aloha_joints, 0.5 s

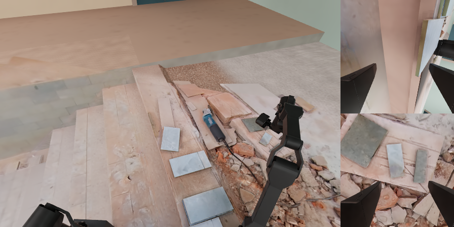R joints -26 131 123 -63 6 19, 461 -551 112, 24 -24 -94, -72 -69 -1, 69. L joints -105 97 15 44 -19 -110, -34 -27 -1, 12 -80 -58, 17 -56 81, 80. Camera -84 -51 828, 69 3 -73, 4 -100 -1
[-1.839, 1.694, 0.269, 0.761, -0.339, -1.914, 0.93, -0.452, 2.288, 2.148, -1.096, 0.112, 0.338, 0.80]

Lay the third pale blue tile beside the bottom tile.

[-1.882, 1.729, 0.275, 0.724, -0.366, -1.977, 0.93, -0.452, 2.288, 2.148, -1.096, 0.112, 0.338, 0.81]
